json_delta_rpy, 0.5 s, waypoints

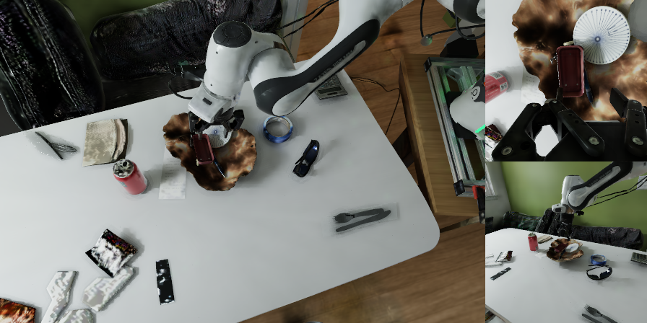R 790 163 134, 20 4 -98, -95 -24 -20, 68. Camera 674 623 881, 3 -46 -89, -100 -7 0

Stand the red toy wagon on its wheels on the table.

{"arm": {"position": {"x": 21.3, "y": 3.9, "z": -20.3}, "rotation": {"roll": -0.4, "pitch": 0.9, "yaw": 1.5}, "grip": 0.76}}
